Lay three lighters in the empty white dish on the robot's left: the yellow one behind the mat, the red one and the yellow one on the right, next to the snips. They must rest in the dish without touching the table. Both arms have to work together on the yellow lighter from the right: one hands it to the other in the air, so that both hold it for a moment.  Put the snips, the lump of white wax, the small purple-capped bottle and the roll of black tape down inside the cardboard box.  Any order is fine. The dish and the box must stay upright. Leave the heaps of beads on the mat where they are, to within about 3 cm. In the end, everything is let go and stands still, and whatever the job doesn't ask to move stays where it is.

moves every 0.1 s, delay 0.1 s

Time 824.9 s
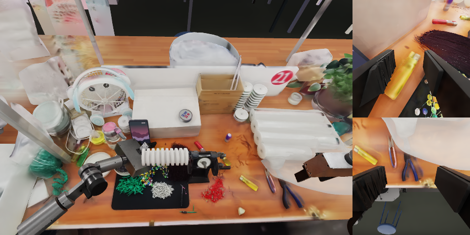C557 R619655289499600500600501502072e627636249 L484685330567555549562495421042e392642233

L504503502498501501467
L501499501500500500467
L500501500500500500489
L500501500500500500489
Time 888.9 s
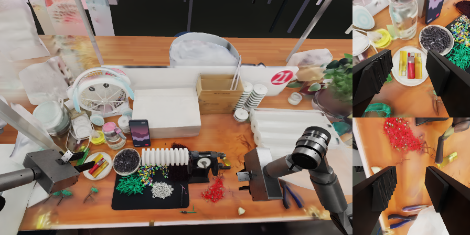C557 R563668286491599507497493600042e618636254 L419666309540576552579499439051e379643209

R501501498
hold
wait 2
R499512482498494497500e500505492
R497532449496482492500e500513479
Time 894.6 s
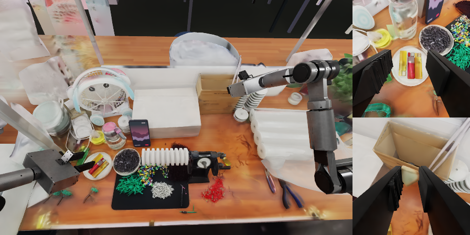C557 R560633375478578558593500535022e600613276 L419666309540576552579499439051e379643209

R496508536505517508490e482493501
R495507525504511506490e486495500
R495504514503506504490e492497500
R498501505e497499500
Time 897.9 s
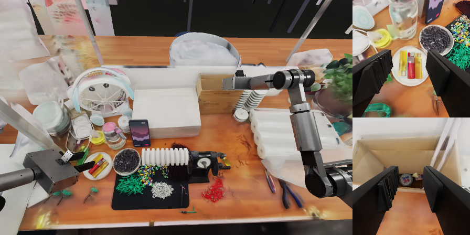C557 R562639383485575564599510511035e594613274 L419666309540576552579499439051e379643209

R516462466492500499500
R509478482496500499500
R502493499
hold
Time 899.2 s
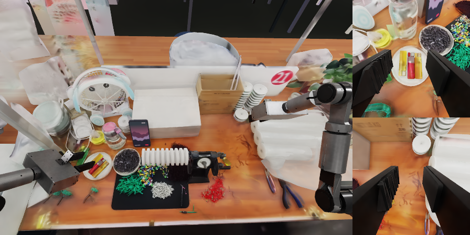C557 R586651341490594534599507508035e606627264 L419666309540576552579499439051e379643209

R538534418484499496500e528526462
R529523434488499496500e521519469
R517513460493500498500e513511480
R507505486e505504492
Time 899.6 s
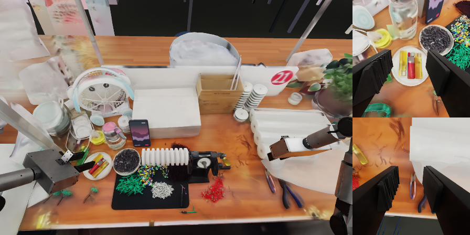C557 R601664310496599513600503509035e617637251 L419666309540576552579499439051e379643209

R502501498
hold
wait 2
R500517488494500499500e499503495
R500546465482500496500e497508486
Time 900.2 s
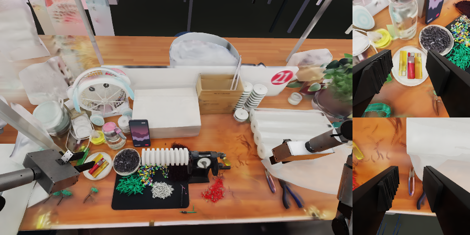C557 R602667306496600509600503508035e618638248 L419666309540576552579499439051e379643209

R501548460480500496500e497508485
R501522481490500499500e499504493
R500504496
hold
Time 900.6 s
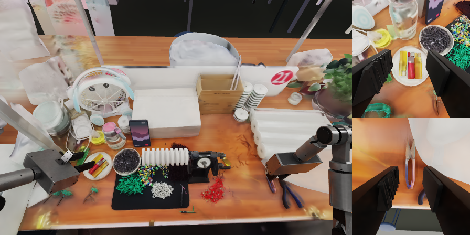C557 R603679296500600491600501508035e617640244 L419666309540576552579499439051e379643209

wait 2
R500506500500501499507
R499512500500503499507
R499514499500504500500
R500514498500503500500
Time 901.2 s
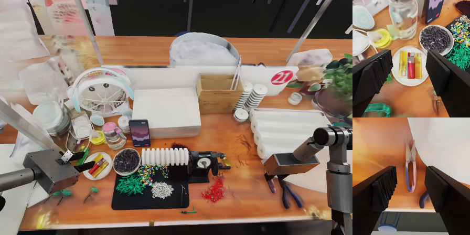C557 R602682296500600491600500505042e617641243 L419666309540576552579499439051e379643209

R500514498500503500500
R499513498500504500500
R500513498500504500500
R500507499500502500465
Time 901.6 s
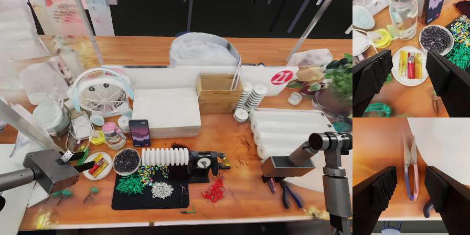C557 R602688296500600492600500500042e616642240 L419666309540576552579499439051e379643209

R500501499500500500465
R500500500500500500490
R500500500500500500491
R500500500500500500491
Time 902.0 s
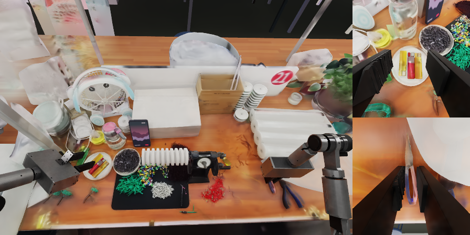C557 R602689296500600492600500498016e615643239 L419666309540576552579499439051e379643209

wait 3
R497491500
R494481500
R493464509509499500490
R493451515517499500490
R494448516519499500490
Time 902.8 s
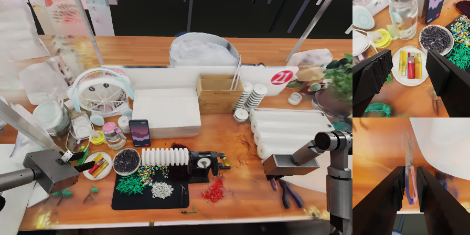C557 R600678297500600500600500499016e615642241 L419666309540576552579499439051e379643209

R494448516519499500490
R494448517519500499490
R494448517519500499490
R496470510510499500490
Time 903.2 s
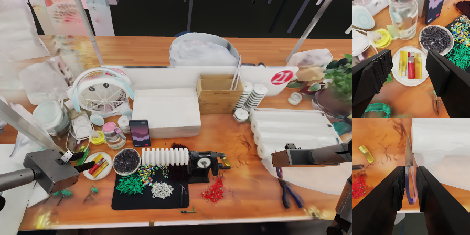C557 R597655304500596529600500500016e614640245 L419666309540576552579499439051e379643209

R499493503
hold
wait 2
R499499505501500500490e499499501
R493496520503501501490e494496507
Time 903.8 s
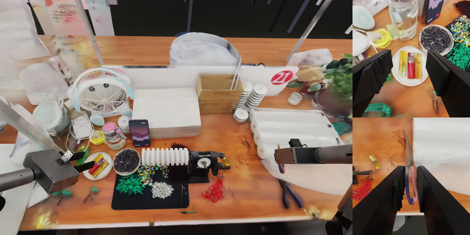C557 R596650306499594534600500501016e613638249 L419666309540576552579499439051e379643209

R486491539506501502490e488492516
R481485554508500502490e484487522
R477481564509500501490e480482527
R473477568511500500490e478479528
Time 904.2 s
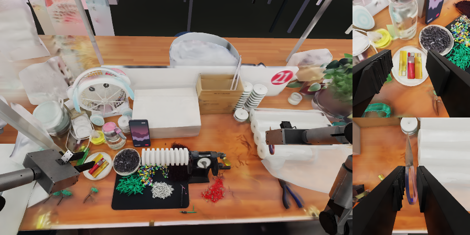C557 R590645326498590544600502500016e608634255 L419666309540576552579499439051e379643209

R470474568511500500490e477477527
R470473564511499499490e478475526
R471472556511499499490e480476522
R475474546509499499490e482478518
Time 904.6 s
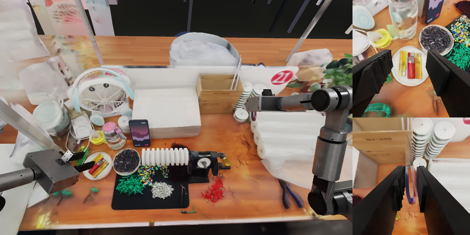C557 R575633357498580560600502501016e598624267 L419666309540576552579499439051e379643209

R480479534507499498490e486482513
R488487518504499499490e492489507
R496495506e497496503
hold
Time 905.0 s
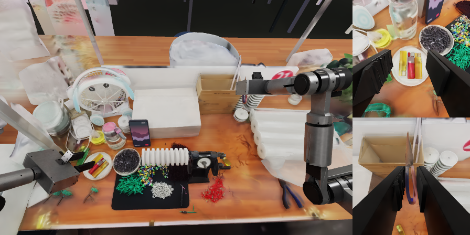C557 R570627367499576565600500502016e594618271 L419666309540576552579499439051e379643209

hold
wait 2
R498500507e498497502
R492500524503501500490e495492505
R486500541507501500490e492487508
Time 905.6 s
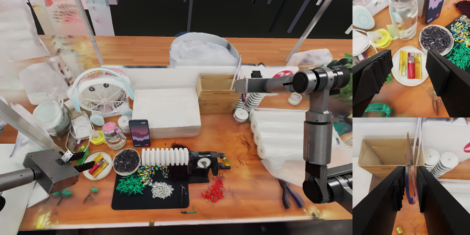C557 R569627370499575566600500502016e593617272 L419666309540576552579499439051e379643209

R481501548508500500490e489483509
R479502545507499500490e489481510
R480502535506499500490e490483508
R487501521504499500490e494490504
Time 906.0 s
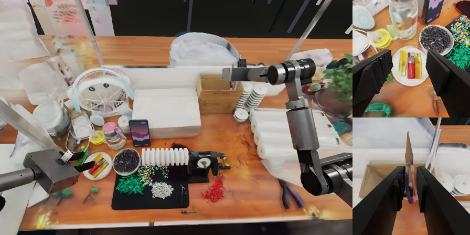C557 R561627389498566575600500502016e589610275 L419666309540576552579499439051e379643209

R495500507e498497501
hold
hold
hold
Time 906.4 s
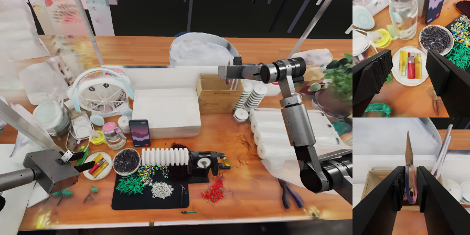C557 R558628393498565576600500503016e588608276 L419666309540576552579499439051e379643209

hold
R500513503e501503498
R500540507e503509495
R500560507e505513493
R501550503e504511494
R501521500e501505497
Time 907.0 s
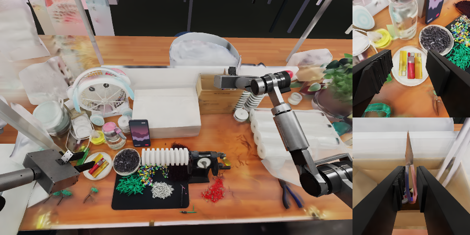C557 R558644396498564576600500503016e589611274 L419666309540576552579499439051e379643209

R500504500
hold
hold
hold
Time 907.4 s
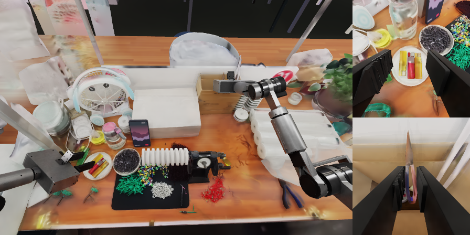C557 R558648396498565576600500503016e589612274 L419666309540576552579499439051e379643209

R500499500500500500514
R500500500500500500514
hold
hold
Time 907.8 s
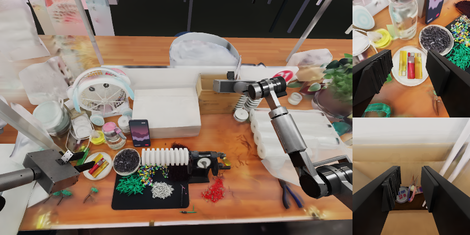C557 R558648396498565576600500503030e589612274 L419666309540576552579499439051e379643209

hold
hold
hold
hold
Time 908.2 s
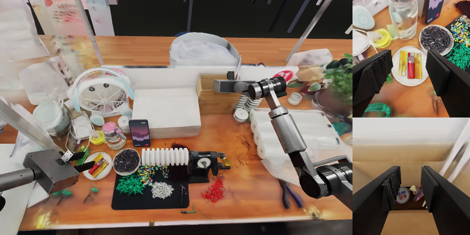C557 R558648396498565576600500503030e589613273 L419666309540576552579499439051e379643209

R500484481
R499469463
R499461467501500500520
R499455474501500500520
R499472488
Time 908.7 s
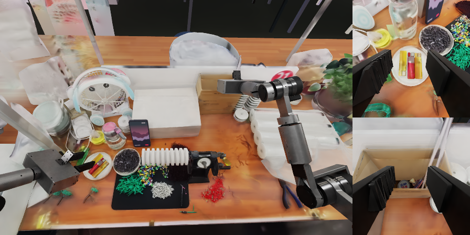C557 R559634383498565576600500502048e589618269 L419666309540576552579499439051e379643209

R499493499
hold
hold
hold
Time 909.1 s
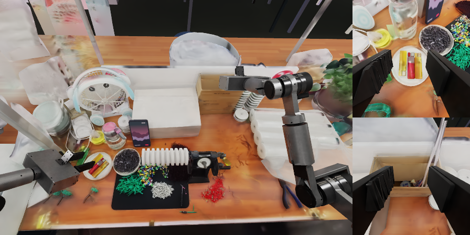C557 R558629381498564577600501502050e588618269 L419666309540576552579499439051e379643209

hold
hold
hold
hold
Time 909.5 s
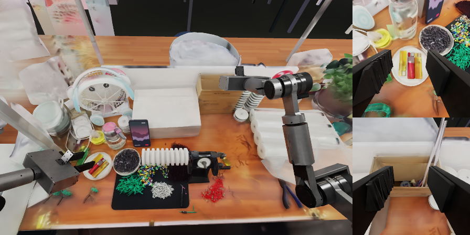C557 R558629381498564577600500502050e588618269 L419666309540576552579499439051e379643209

hold
hold
hold
hold
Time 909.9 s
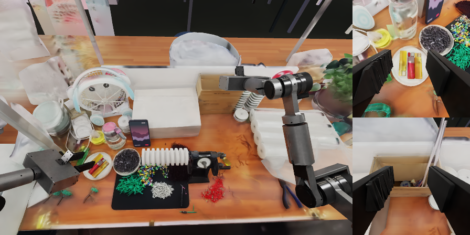C557 R558629381498564577600500502050e588618269 L419666309540576552579499439051e379643209

hold
hold
hold
hold
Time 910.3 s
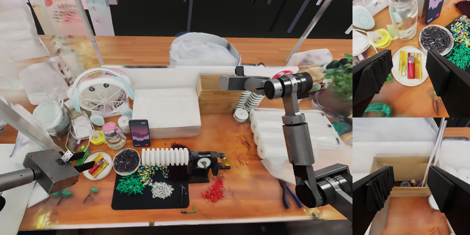C557 R558629381498564577600500502050e588618269 L419666309540576552579499439051e379643209

done
